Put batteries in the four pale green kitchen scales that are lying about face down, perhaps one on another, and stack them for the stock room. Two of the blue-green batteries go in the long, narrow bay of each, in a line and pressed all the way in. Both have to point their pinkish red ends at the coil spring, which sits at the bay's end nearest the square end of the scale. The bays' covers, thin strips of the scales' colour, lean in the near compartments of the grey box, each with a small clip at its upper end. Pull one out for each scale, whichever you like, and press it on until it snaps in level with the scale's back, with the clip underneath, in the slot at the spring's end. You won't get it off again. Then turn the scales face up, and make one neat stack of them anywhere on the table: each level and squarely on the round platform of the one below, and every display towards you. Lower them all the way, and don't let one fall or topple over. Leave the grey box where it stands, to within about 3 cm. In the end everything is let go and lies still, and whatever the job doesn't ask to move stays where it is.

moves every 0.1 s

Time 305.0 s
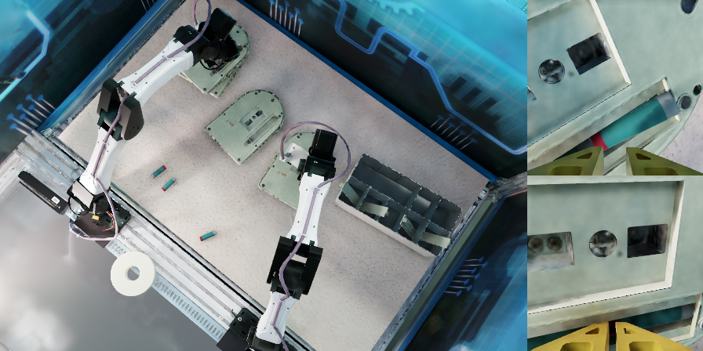C578 R537811325516595527549468581000 L474800408530589535585458533005

R495506484492500502500 L512478514500478480491
R497500488494500502500 L512477514501482481500
R497500489494500501500 L512477515503488485500
R498495490494500501500 L511477514504490486500
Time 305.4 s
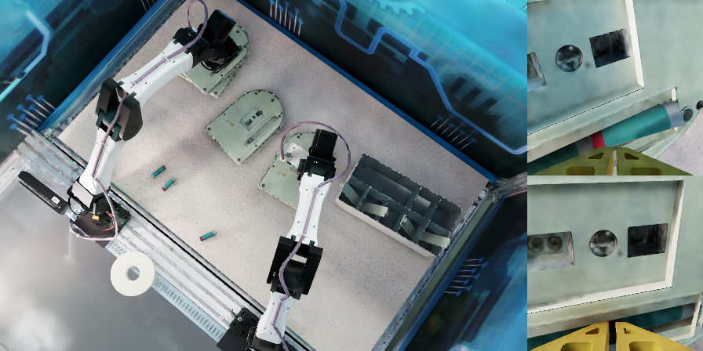C578 R537811324516595527549469582000 L475800408531588536574454549000

R499490492495500501500 L510476514505491487500
R500487495496500501500 L510477514505491487500
R501486500 L509477514505493488500
R501486503 L510477514505494488500
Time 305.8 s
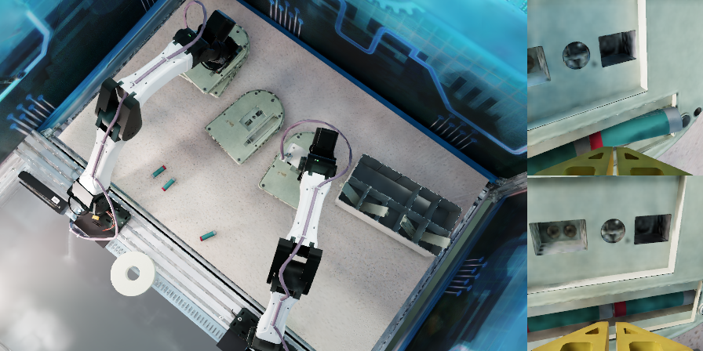C578 R537808323515596524549471582000 L475800408532588536568452556000

R501488503 L509477513505494489500
R502490502499500500500 L509477513505494489500
R502493501 L508478513505495489500
R501497500 L508478513506496490500
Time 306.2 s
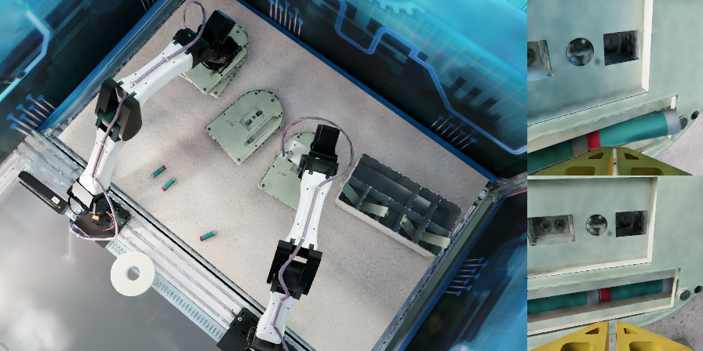C578 R537804324516596525549471582000 L476801408533587536563451560000

L508478513507497491500
L508477514507498491500
R501502501 L508476514508499492500
R501502501 L508476514508499492500
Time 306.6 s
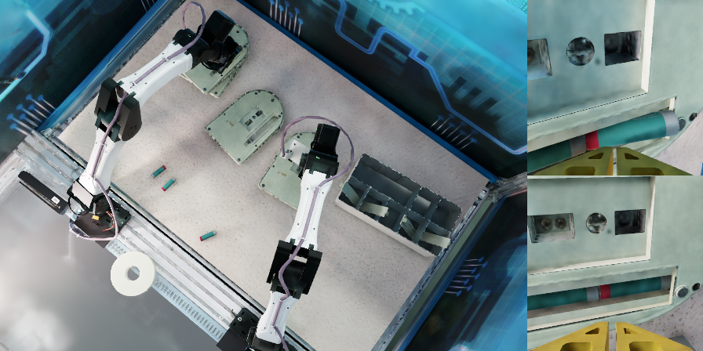C578 R537803324515596524549471582000 L476800409534586537561450561000

R500502501 L507478512507500493500
L506484510505500494500
L504492506503500497500
L503500503
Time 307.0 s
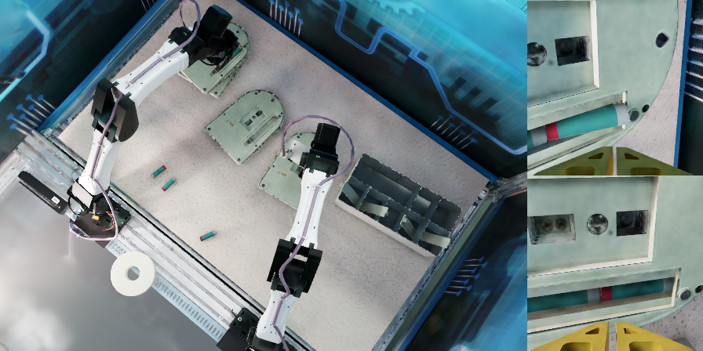C578 R537804324515596523549472583000 L477794411538582542558443558000

L502503500
L501503500
L501503499
L501504499
L501504499
L501503499
L501503499
L501503499
L500503500
L500503500
L500503500
L500503500
L500503500
L500503500
L500503500
L500503500
L499503500
L502506503501500499500
L505510506502501498500
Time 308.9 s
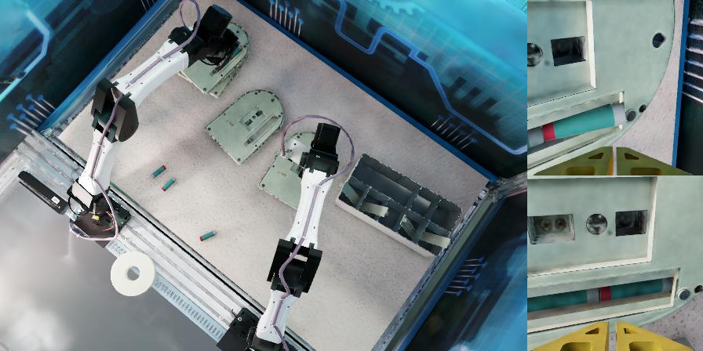C578 R537804324515596523549472583000 L477794412539582543557442558000

L507514508502501498500
L507519508502501498500
L506522505
L504520503500501500500
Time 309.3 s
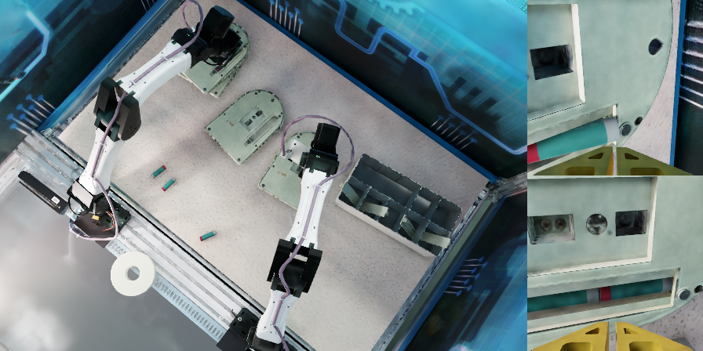C578 R537804324515596523549472583000 L479797414540580544557440557000

L502521500499501501500
L500523499498501502500
L498524497497501503500
L496524495496501503500
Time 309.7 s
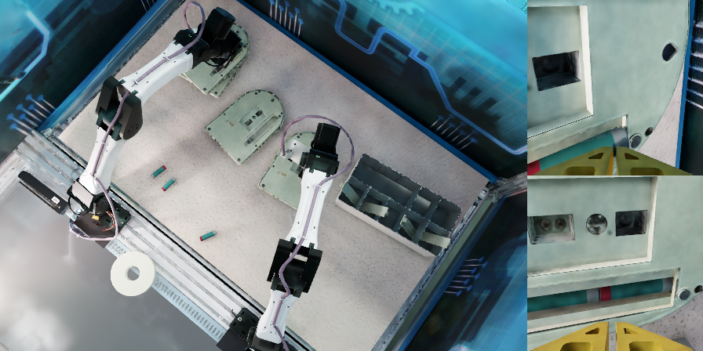C578 R537804324515596523549472583000 L479799414539581543557441558000

L494527492495501504500
L492531490494501505500
L491536488492501507500
L489540486491501508500
L487543484490501509500
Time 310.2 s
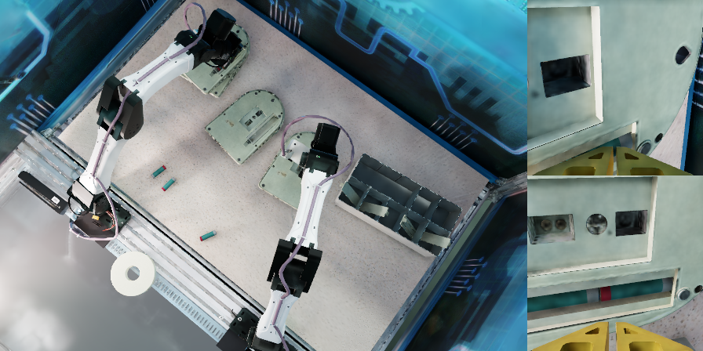C578 R537804324515596523549472583000 L479801414539582543557442558000

L485542483490501509500
L483545481488501510500
L482549479487501511500
L480554476486501512500
L479557475485501513500
L479557475485501513500
L479557475485501513500
R503485498500500499514 L479557475485501513500
R506471496499500498508 L479556475485501513500
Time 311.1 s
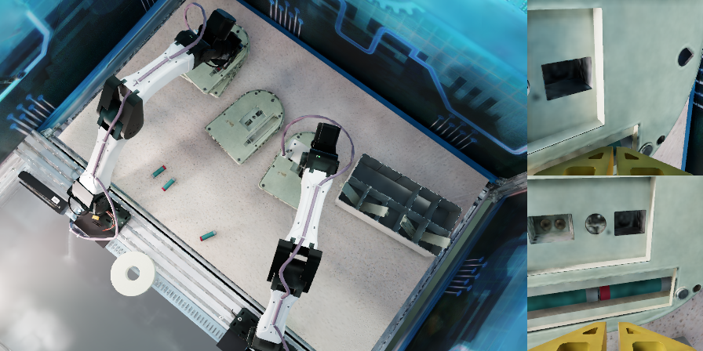C578 R538802324515596524549472582006 L479802414539582543557442558000

R508458494498501498505 L479556475485501513500
R505467493 L479557475485501513500
R513477481494500499507 L476555472486501513500
R521487470490500499507 L473554469486501513500
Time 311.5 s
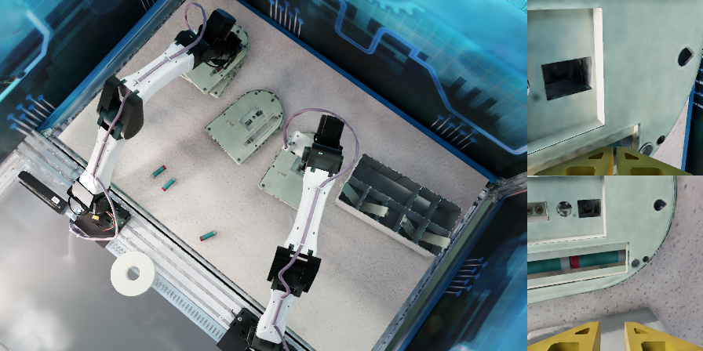C578 R540790326517595527548468582010 L479802414539581543557442558000

R530485466490501499505 L470553466486501512500
R537486466491501498509 L467552463485501513500
R526492473493500498509 L467552463484501514500
R525498472492499498505 L464551461483501515500
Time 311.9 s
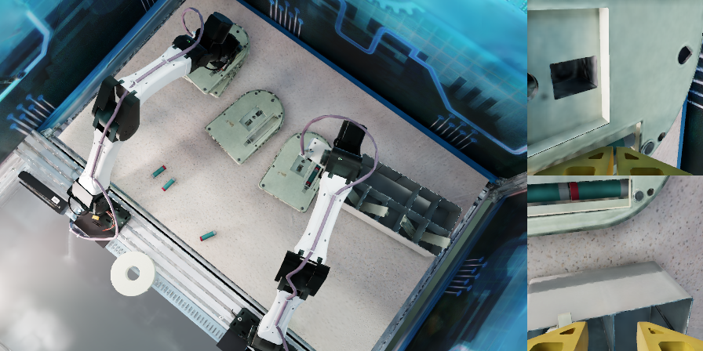C578 R550786319520596521550471582021 L479801413541579546555438556000

R514500479494498499500 L465551462483501515500
R521498476494498499500 L463550459483501515500
R517498479495499499500 L465550461482501516500
R512498482495499500500 L466550462482501516500
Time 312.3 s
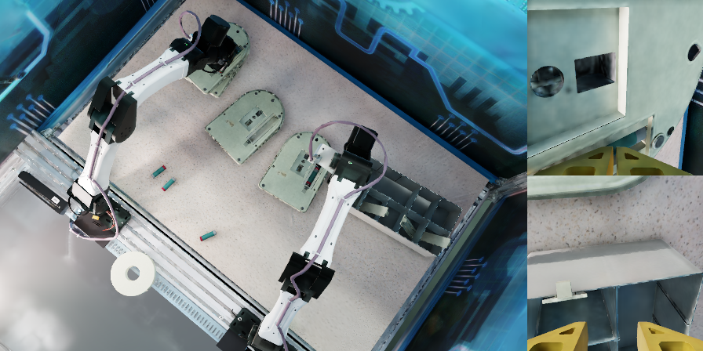C578 R556787315521596518549473583021 L477801412542578546555438556000

R517498479495499499508 L465548461482501515500
R524497474494499499508 L462547458483501515500
R523497476495500499505 L463547459483501515500
R529497472495500499500 L463546459483501515500
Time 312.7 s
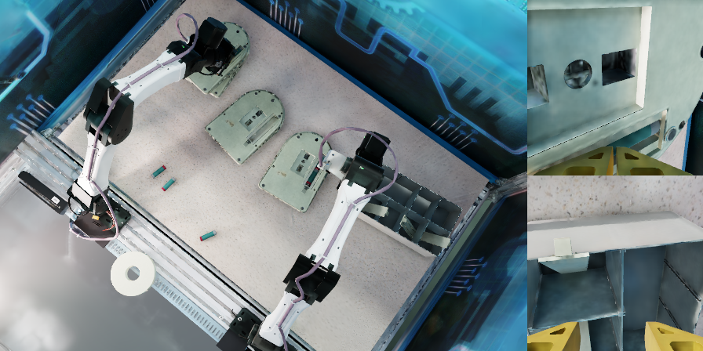C578 R562787310522596515550475583029 L475801410541579546555438556000

R518496480496499499500 L467546463483501515500
R522497477495499499508 L467546463483501515500
R527496473494499499508 L469545465483501515500
R535496469493499499505 L469546465483501515500
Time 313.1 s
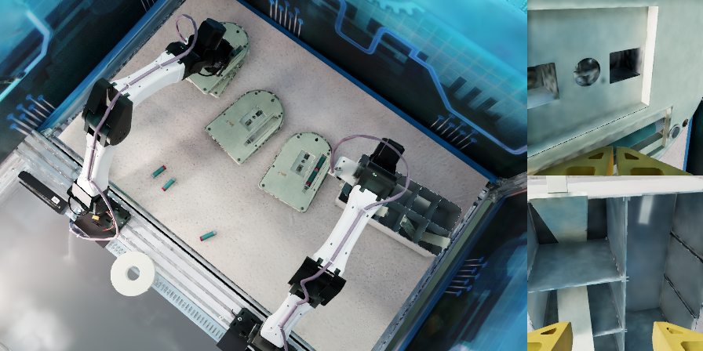C578 R570786305523596513550476583036 L475801409541579546555438556000

R528499473494499499500 L469546465483501515500
R526502472493499500506 L474534471486501512500
R525503471492498501506 L480523477489502509500
R528503471492498501500 L484514481492502507500
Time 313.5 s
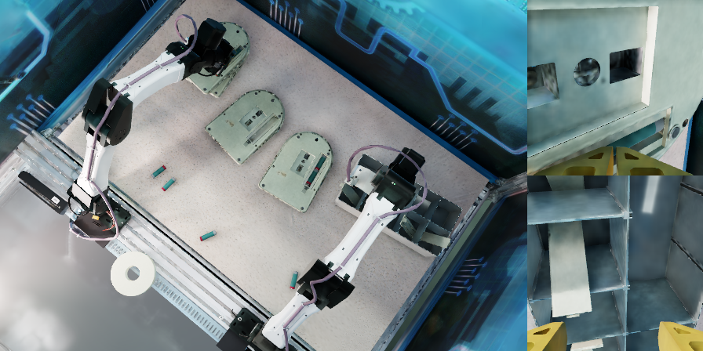C578 R580786299525596510550478584042 L475801409541579546555438556000

R525503473493499501500 L485511482492502507500
R520504474493499501500 L487504484493502506500
R514505478494498502500 L488498486494502506500
R512505481494498502500 L490494488495502505500
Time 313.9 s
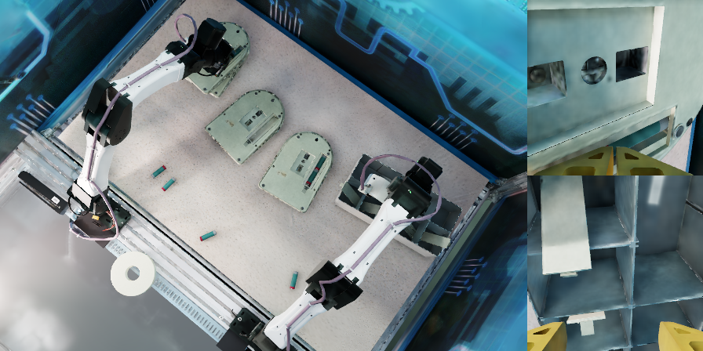C578 R587787293525597507551481584042 L474802408540580544556440557000

R512506482495498502500 L493490491496502504500
R510505483495499501500 L495488493497502502500
R508504484495499501500 L497486496
R507503486495499501500 L499486498
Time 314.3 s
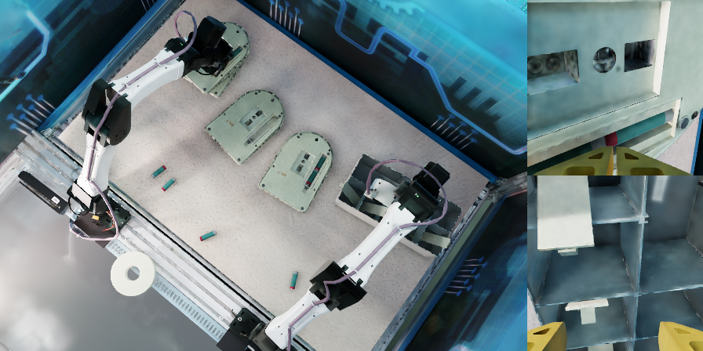C578 R591788291525597505550482585042 L473800407538582542558443559000

R507504487496499501500 L499486499501501500500
R507504485496499502500 L499486500
R506503485496500502500 L499488499
R504503487496500502500 L499488500
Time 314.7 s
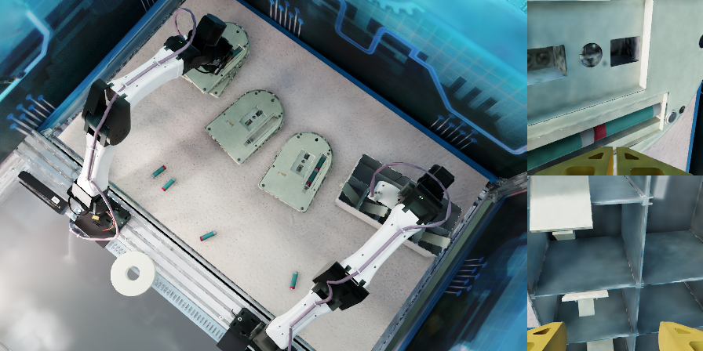C578 R594789289525597505550483585042 L473798408539582542557443559000

R501503489496500502500 L499489500
R498502490496499502500 L498493498
R498500491497499502500 L498495498
R498500491497499502500 L498495498
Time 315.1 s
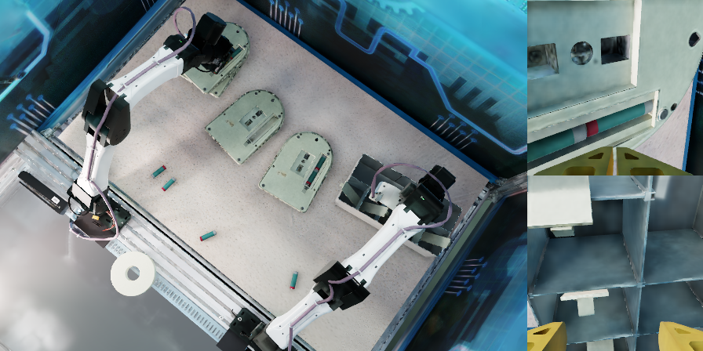C578 R594790289525597504550484585042 L474797408539582542557443559000

R498500491497500502500 L498495498
R499500492497500501500 L499494499
R500500494 L499494499
R500500496 L500494500
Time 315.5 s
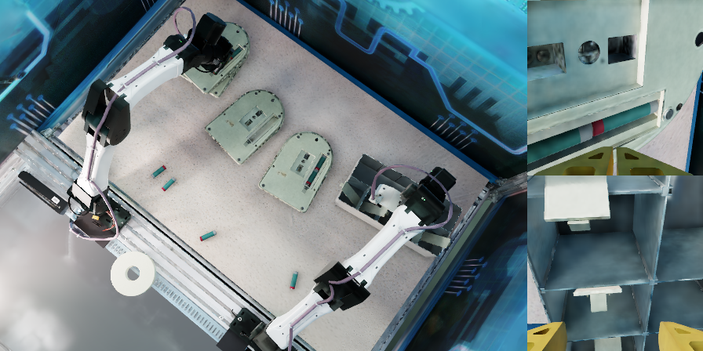C578 R594790287524597502550486586042 L473797407538583541558444559000

L500494500
L500494500
L500494500
L500494500
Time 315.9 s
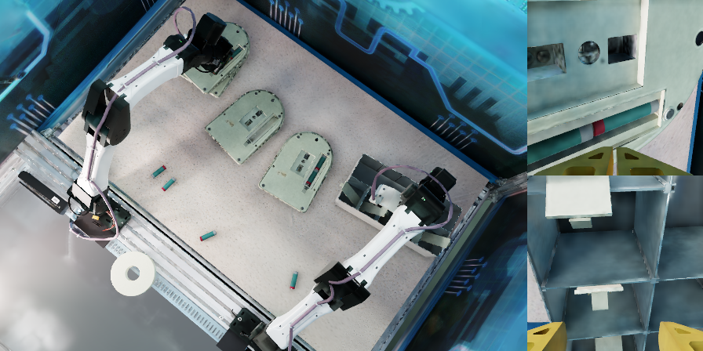C578 R594790287524597501550486586042 L473797407538583541559444558000

L500494501
L500494500
L500494500
L500495500
R500498501 L500497500
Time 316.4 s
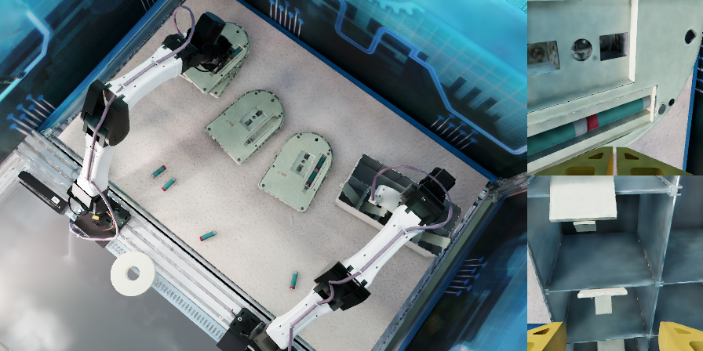C578 R593790286523597501550487586042 L473795407539582542558443558000

R500497501
R501497501 L500503500
R501497501 L500503500
R500497501 L500503500
R500498501 L500503500
R500498501 L500503500
R501498501 L500503500
R500505499499500501500 L500503500
R500510498497500503500 L500502500
R500511498497500503500 L500502500
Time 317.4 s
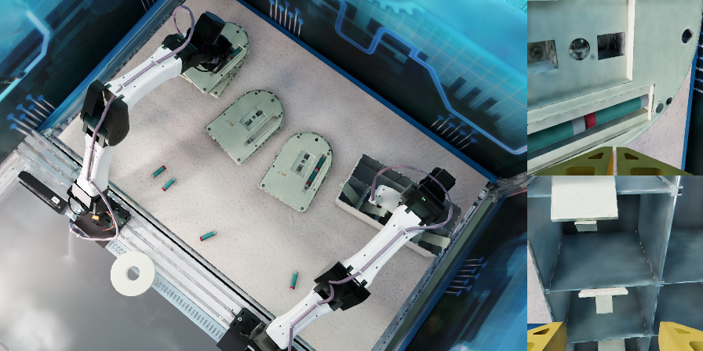C578 R594790286523597501550487586042 L473795407539582542558443558000

R500515498496500504500 L500502500
R499521497495500505500 L500502500
R499523497495500505500 L500502500
R499523497495500504500 L500502500
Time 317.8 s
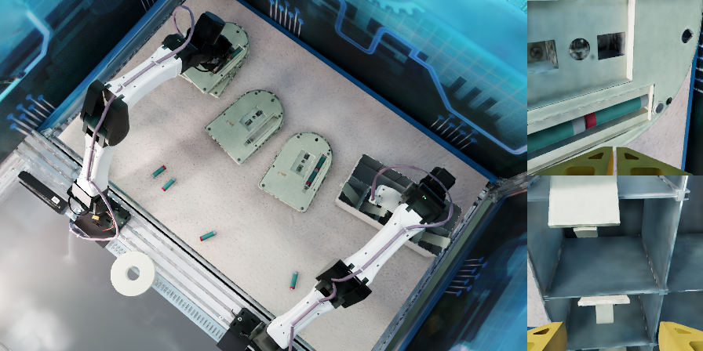C578 R593792286521598499550490586042 L473795407539582542558443558000

R499521497496500504500 L500502500
R499523497496500504500 L500502500
R499524498496500505500 L500502500
R499523498496500504500 L500502500
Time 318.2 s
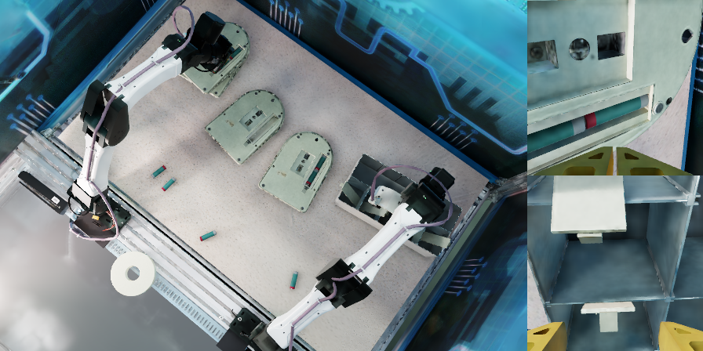C578 R593794286520598497550492586042 L473795407539582542558443558000

R500520499497500504500 L500502500
R500516499497500503500 L500502500
R500515499498500503500 L500502500
R500514499498500503500 L500502500
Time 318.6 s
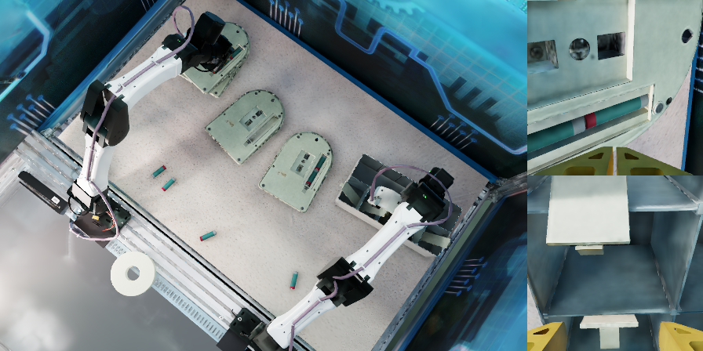C578 R593796286519598496550494586042 L473795407539582542558442558000

R500511499 L500502500
R500506499 L500502500
R500502500 L500502500
hold
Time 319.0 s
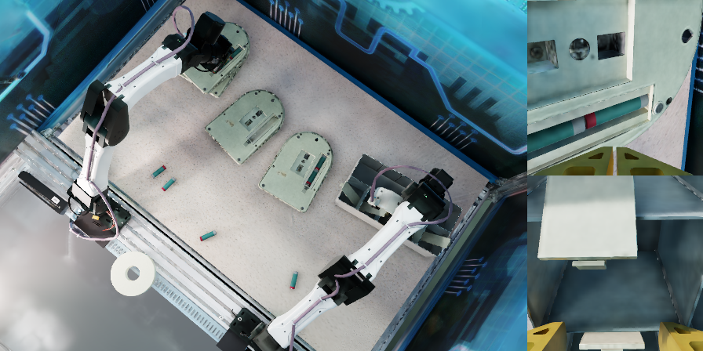C578 R593799285518598495551496586042 L473795407539582542558442558000

R499498501
hold
hold
hold
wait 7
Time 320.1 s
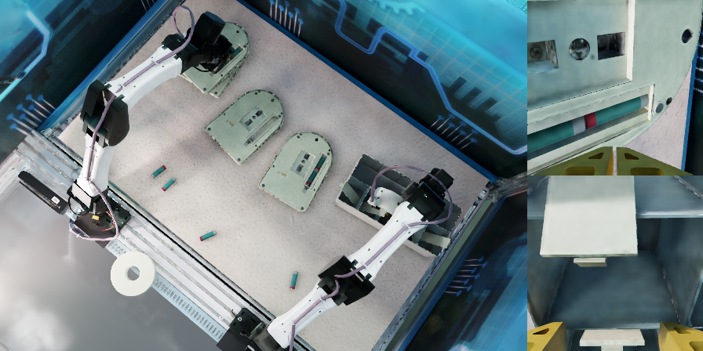C578 R593799285517598495551496586042 L473795407539582542558443558000

R500500500500500499480
R500500500500500499480
R500500500500500500489
R500500500500500500495
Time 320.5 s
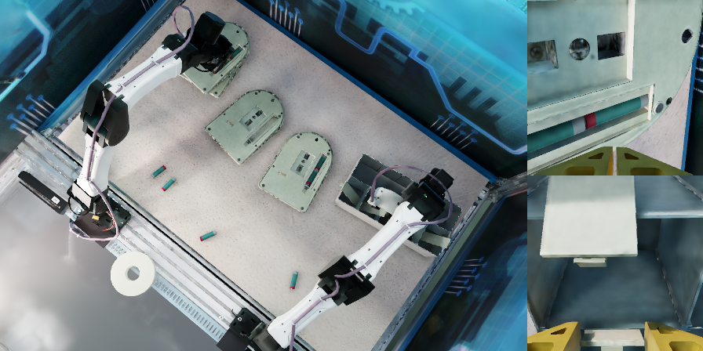C578 R593799285517598495551496586028 L473795407539582542558443558000

R500500500500500500495
R500500500500500500495
R500500500500500500505
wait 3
R497491498501500499500
R494482495503500498500
R491469496505500497500
R490456498508500495500
R490443502511500493500
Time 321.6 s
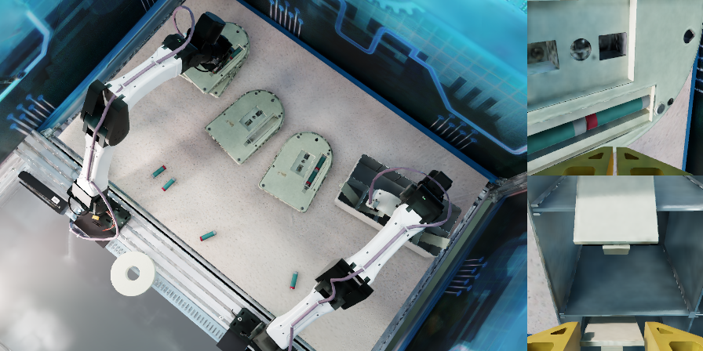C578 R591795283518598495550495586028 L473795407539582542558443558000

R485436502513500492500
R484433504515500492500
R484435504516500492500
R489453505512501494500
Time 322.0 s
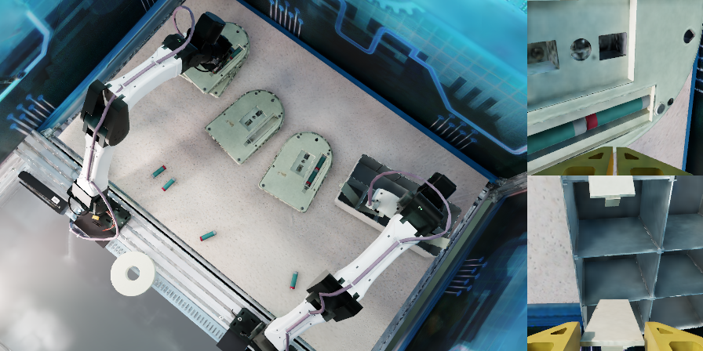C578 R589778282526596506549481585028 L473795407539582542558443558000

R491470505509501497500
R493484506506501499500
R493488506505501500500
R494488506505501499500
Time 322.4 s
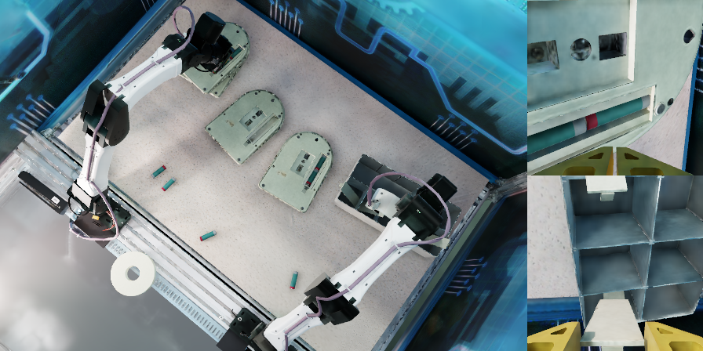C578 R589775282528596508549479584028 L473795407539582542558443558000

R494487506505501499500
R494488505505500499500
R495488504504500499500
R497489503503500498500
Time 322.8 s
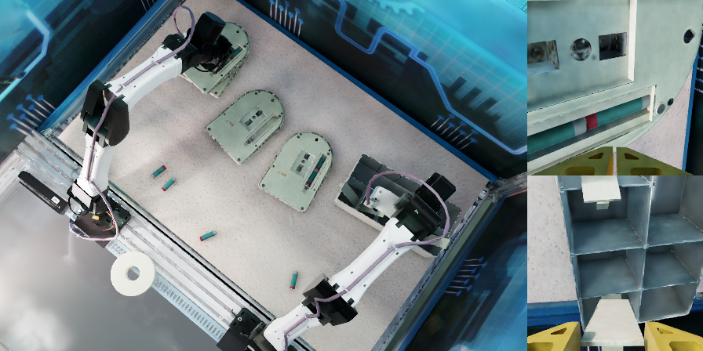C578 R587773284527596511550476584028 L473795407539582542558443558000

R500494502
hold
R502501500
R502501500
R502501501
R502501501
R502501500
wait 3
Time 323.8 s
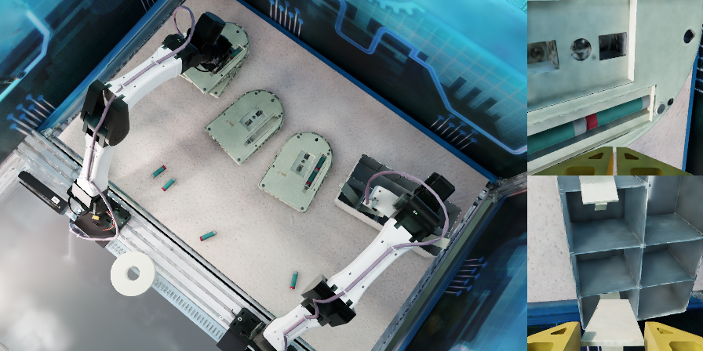C578 R587772284528595511550476583028 L473795407539582542558443558000

hold
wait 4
R486482506505501498500 L501486487497504498514
R470465511510503497500 L501472473495508496507
R458464515513503497500 L501469463492511495509
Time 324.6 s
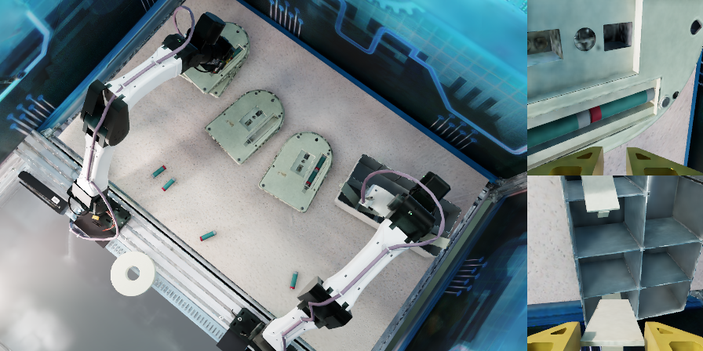C578 R582768285529595514550472582028 L474795405541583538559444559009

R453470519514504497500 L499465456492513494500
R455484519514505499500 L498462454492514493500
R472496518511505500500 L499468460494512494500
R474501520512505501500 L500471460494513494508
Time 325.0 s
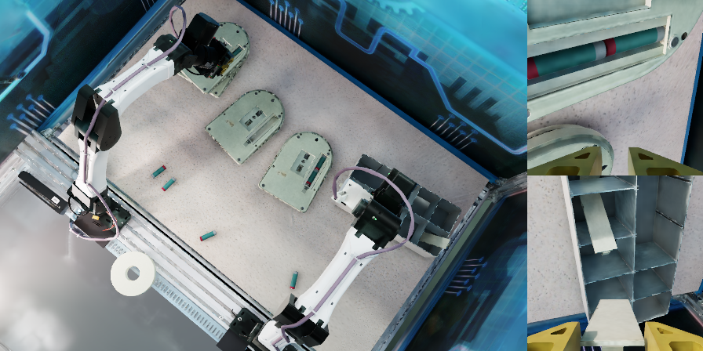C578 R567761288532592523550463578028 L474789396549583528560445558013

R472500522513505501500 L500475456493514495508
R463498524515505501500 L499475451491515495500
R470493523514504500500 L499474458493513495500
R471492523515504501500 L499472458493513494508
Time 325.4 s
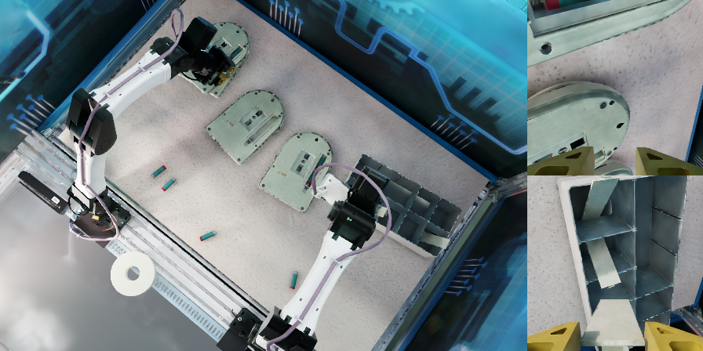C578 R556762292532590531551456574028 L475787387554582516564447556021

R471495523515505502500 L498472455493513494508
R464498523515505503500 L498472450492515494500
R469497522514503503500 L498473456493513494500
R470494522515504503500 L498472456493513494507
